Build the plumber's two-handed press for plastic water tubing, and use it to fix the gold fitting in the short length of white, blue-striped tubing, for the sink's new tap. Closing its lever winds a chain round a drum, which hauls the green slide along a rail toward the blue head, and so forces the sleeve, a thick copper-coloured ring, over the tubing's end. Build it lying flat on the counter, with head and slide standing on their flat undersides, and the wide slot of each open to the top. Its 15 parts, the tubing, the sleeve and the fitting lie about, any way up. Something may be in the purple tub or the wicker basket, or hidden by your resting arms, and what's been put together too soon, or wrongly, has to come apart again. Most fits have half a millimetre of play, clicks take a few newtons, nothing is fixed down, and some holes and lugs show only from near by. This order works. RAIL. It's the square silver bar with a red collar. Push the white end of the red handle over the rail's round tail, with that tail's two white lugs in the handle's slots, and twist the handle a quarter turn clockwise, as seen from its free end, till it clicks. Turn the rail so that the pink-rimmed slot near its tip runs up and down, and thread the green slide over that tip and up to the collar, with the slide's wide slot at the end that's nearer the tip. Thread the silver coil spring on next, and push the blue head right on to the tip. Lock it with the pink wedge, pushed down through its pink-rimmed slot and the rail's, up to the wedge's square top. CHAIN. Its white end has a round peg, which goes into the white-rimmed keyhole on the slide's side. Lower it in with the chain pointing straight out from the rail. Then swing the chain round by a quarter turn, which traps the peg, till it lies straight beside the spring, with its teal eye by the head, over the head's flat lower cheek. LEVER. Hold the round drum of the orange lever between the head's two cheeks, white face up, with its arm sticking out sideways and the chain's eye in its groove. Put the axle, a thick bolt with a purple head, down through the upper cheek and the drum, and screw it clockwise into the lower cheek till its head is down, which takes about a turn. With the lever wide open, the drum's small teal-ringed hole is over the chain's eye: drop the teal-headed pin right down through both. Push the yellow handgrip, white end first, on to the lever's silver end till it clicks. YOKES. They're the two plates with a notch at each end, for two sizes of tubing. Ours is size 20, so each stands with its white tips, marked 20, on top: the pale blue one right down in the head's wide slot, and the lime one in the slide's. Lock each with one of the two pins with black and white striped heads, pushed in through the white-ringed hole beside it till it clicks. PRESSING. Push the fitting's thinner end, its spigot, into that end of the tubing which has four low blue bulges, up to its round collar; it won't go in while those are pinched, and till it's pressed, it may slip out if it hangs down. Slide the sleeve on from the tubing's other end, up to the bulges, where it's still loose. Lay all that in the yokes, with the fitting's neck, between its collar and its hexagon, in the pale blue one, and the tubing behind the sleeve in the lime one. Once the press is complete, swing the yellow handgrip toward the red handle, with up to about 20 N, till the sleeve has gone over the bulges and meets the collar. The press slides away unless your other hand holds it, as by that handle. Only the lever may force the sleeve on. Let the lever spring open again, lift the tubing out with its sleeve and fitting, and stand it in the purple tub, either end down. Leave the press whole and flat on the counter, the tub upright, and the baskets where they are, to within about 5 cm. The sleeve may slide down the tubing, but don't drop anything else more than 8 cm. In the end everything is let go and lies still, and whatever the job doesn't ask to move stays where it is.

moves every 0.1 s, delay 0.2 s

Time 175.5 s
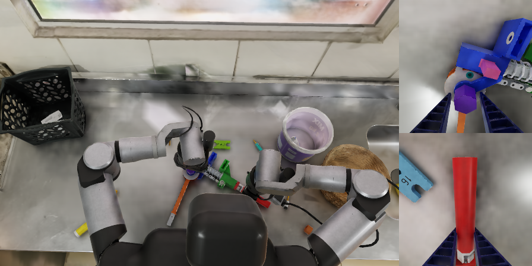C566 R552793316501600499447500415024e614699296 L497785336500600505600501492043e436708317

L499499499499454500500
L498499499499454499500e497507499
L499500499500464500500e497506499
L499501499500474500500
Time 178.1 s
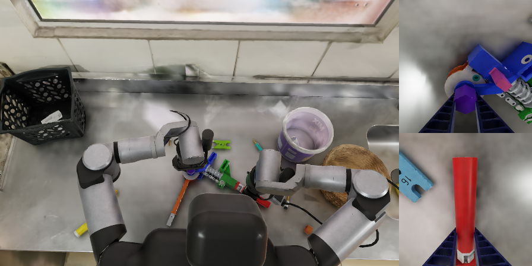C566 R552793316501600499447500415024e614699296 L497785336500600504600500494028e435709317

L502500500500550500490
L502500500500549500490
L502500499500549500490
L502500499501549500490
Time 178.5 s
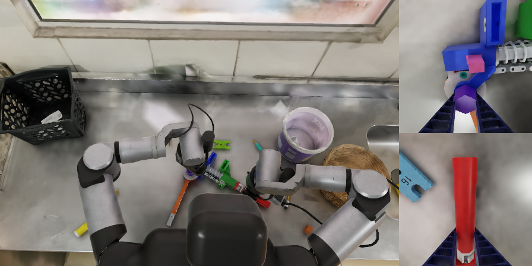C566 R552793316501600499447500415024e614699296 L497785336503600503568500427028e436708317

L502500499501550500490
L501500499500550500490
L501500499500538500490e499504499
L501500500500527500490e499505499
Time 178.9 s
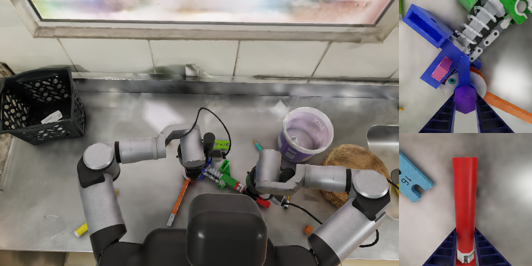C566 R552793316501600499447500415024e614699296 L497785335504600500500500400028e436708317

L501499500500514500490
L501499500500503499490
hold
hold
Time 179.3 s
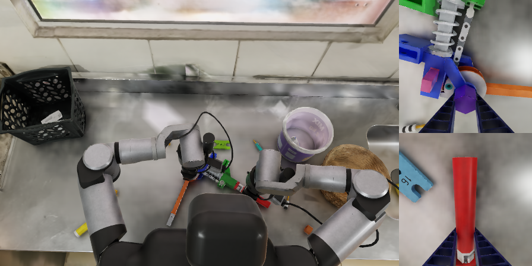C566 R552793316501600499447500415024e614699296 L497785335504600499476500403028e435709317

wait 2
L501500500500500500517
L501500500500500500517
L501500500500500500514
hold
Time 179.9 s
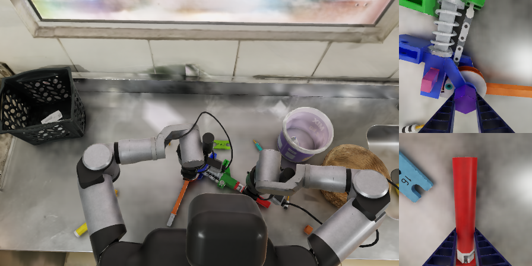C566 R552793316501600499447500415024e614699296 L497785335504600499476500403041e435709317

hold
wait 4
L500500500500490500500
L499500500500480500500
L499500501500468500500
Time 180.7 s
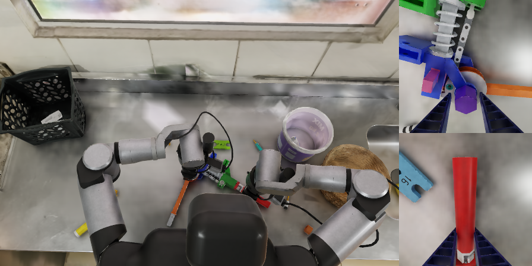C566 R552793316501600499447500415024e614699296 L497785335505600500482500402043e435709317

L499500501500457500500
L499500501500454500500
L499500501500455500500
L499501501500465500500
